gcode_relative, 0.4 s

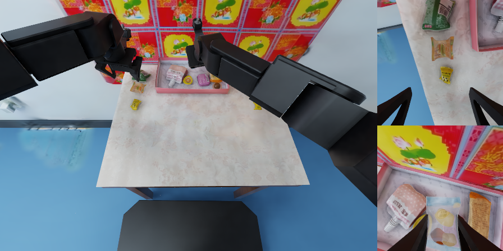R 745 -11 90, 60 16 -79, 27 -96 1, 37. L 631 226 115, 7 -1 -100, -16 -99 0, 79. Base. Camera 221 23 518, 49 -1 -87, 1 -100 2

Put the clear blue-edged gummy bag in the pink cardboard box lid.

T1 G91 G1 X20.4 Y-11.7 Z-4.5 A-0.5 B0.2 C-3.1 S0.0
T2 G91 G1 X0.5 Y-0.2 Z0.4 A0.0 B0.0 C-0.3 S80.3
